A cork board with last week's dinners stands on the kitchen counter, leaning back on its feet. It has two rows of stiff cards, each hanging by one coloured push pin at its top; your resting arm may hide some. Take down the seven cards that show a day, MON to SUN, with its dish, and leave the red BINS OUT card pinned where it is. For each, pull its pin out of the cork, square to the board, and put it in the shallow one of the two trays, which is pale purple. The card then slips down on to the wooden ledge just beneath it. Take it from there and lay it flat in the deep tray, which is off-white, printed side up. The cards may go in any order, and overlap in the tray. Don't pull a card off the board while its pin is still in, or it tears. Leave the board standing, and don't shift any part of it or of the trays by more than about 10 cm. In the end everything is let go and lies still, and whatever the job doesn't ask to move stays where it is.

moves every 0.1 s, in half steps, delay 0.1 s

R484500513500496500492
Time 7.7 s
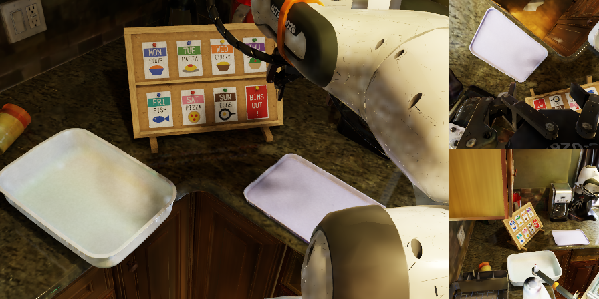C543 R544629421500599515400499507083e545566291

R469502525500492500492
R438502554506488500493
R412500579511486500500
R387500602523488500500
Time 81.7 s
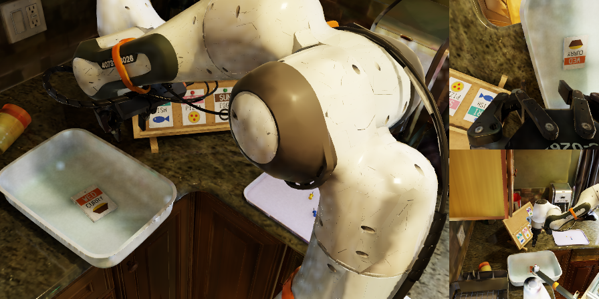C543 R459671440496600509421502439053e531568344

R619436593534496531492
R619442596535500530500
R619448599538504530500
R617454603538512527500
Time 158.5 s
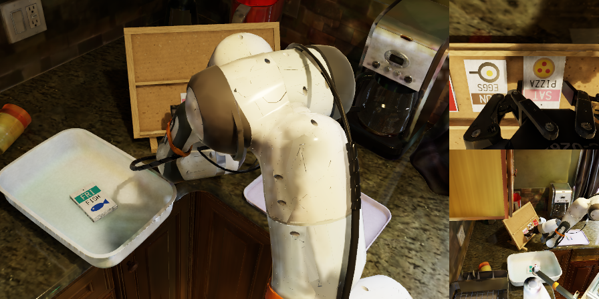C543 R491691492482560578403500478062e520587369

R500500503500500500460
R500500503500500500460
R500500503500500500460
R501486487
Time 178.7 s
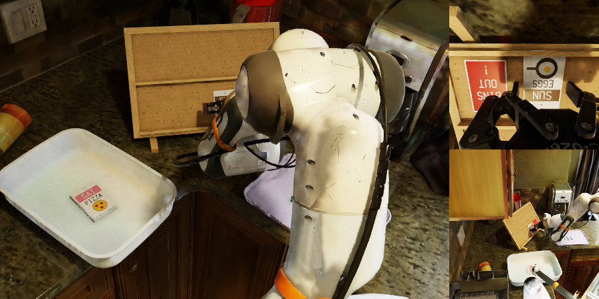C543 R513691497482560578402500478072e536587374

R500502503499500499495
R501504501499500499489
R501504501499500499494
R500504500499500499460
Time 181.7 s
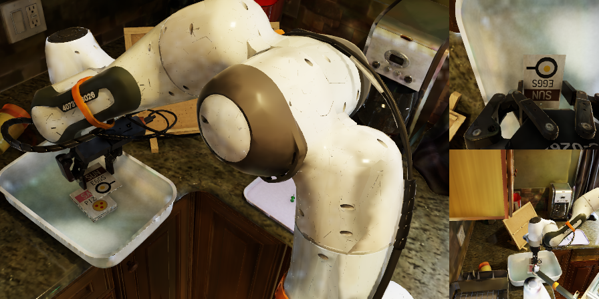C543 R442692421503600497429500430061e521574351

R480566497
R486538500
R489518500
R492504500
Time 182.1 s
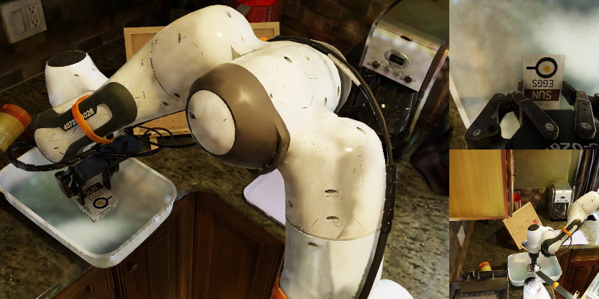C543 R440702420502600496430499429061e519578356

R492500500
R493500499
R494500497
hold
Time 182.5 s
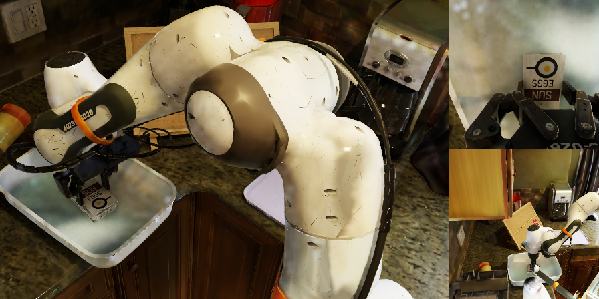C543 R439702420502600496430499429061e518578357

hold
hold
R503500500
hold
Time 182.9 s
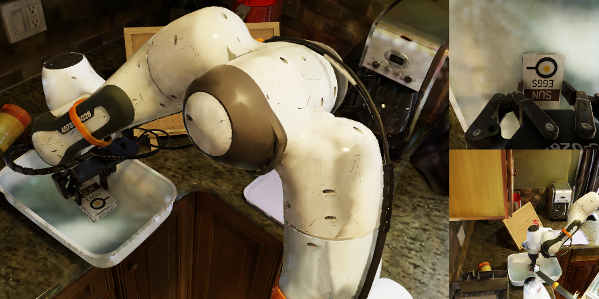C543 R439702420502600497430499429061e518578356

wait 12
R501498499500500500514
R501496499500500500514
R501470499500500500514
R503444497500500500509
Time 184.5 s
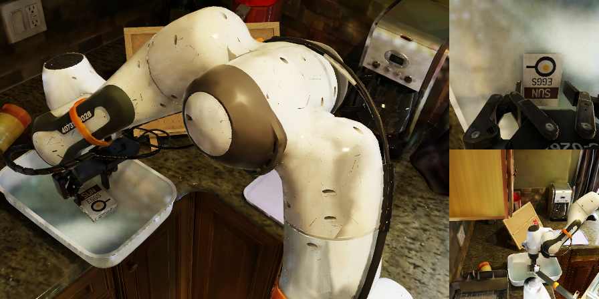C543 R439702420502600497430499429070e518578356

R507400493
R511366486
R516340479506500508500
R517328475511498517500
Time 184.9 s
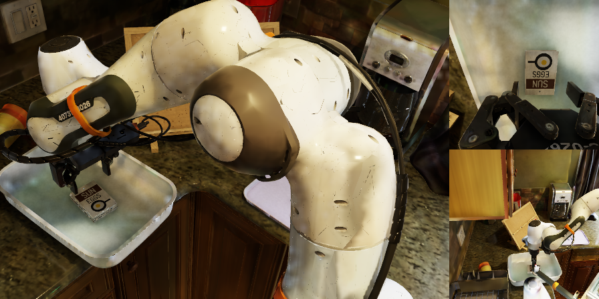C543 R439690421502600500429501430075e521574350

R527338467514496520500
R541354459516496521500
R542382458514496517500
R538402462513496516500
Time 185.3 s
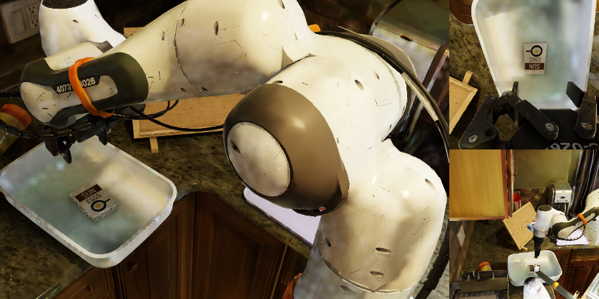C543 R441665419492599509429501430075e529566334

R531430469508496511500
R524448476504496510500
R514472486501496507500
R507488493497496506500
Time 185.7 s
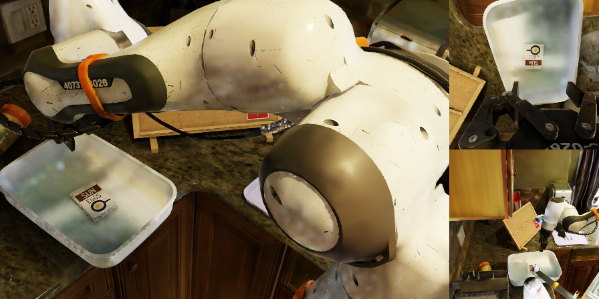C543 R445653414487598516429502430075e535563321

R503500497496496504500
R499504501496496504500
R496504501496496504500
R496502501496496504500
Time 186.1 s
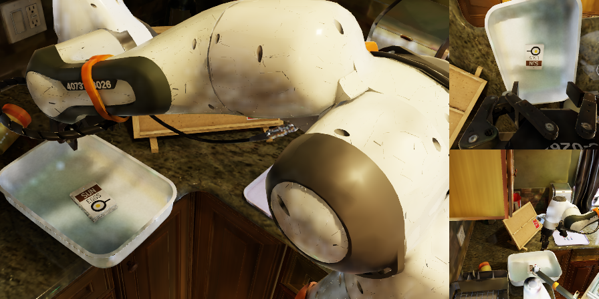C543 R446652413487598516429502430075e536563319

R496500501
R496500501
R496500501
R494500500
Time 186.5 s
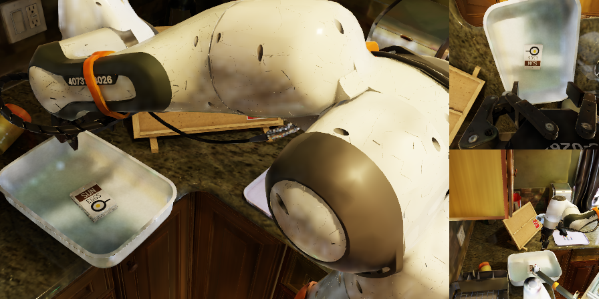C543 R446652414485598514430500429075e536563319

R494500500
R496500501
R496500501
R496500501
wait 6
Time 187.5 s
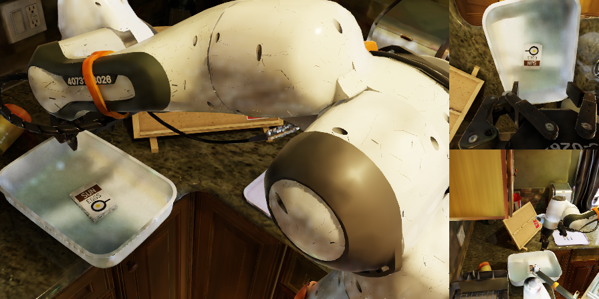C543 R446652414485598514430500429075e536563319

hold
hold
hold
hold
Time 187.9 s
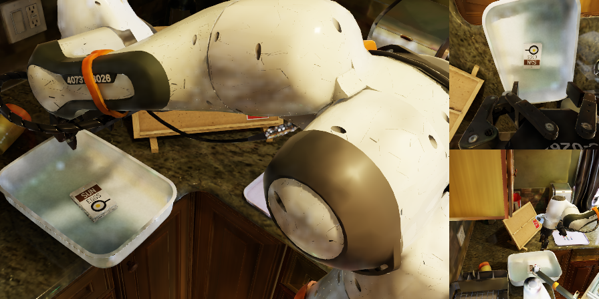C543 R445652414485598514430499429075e536563320

hold
hold
hold
hold
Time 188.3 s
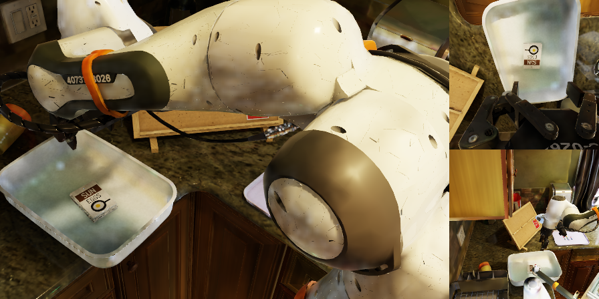C543 R445652414485598514430499429075e536563320

hold
hold
hold
hold
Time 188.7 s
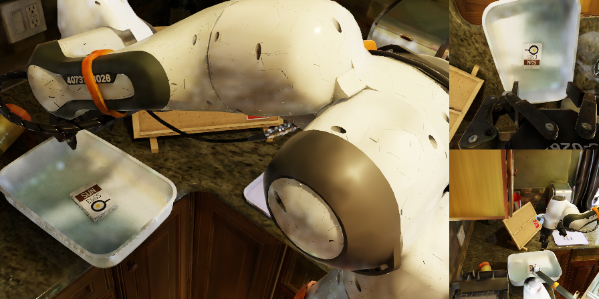C543 R445652414485598514430499429075e536563320

hold
hold
hold
hold
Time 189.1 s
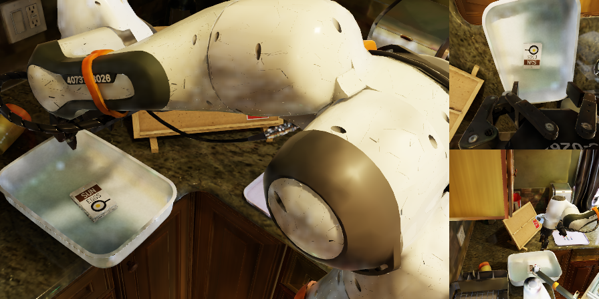C543 R445652414485598514430499429075e536563320

done
